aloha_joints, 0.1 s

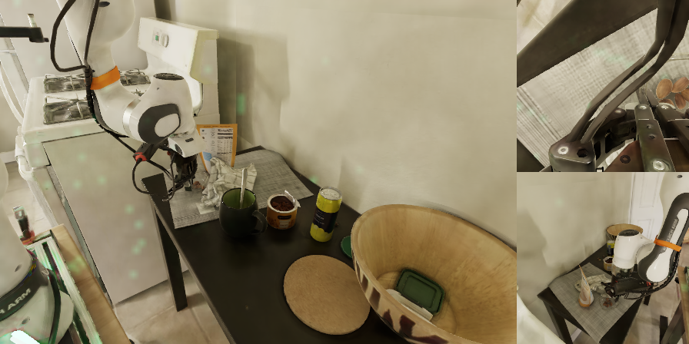R joints 23 18 1 -147 8 172 65, 431 187 32, 9 8 -99, 75 65 12, 3. Camera 105 -426 519, 61 59 -53, 72 -70 5
[0.406, 0.319, 0.011, -2.571, 0.135, 3.007, 1.142, 0.04]

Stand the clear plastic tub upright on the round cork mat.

[0.461, 0.176, -0.019, -2.639, 0.104, 2.932, 1.200, 0.00]
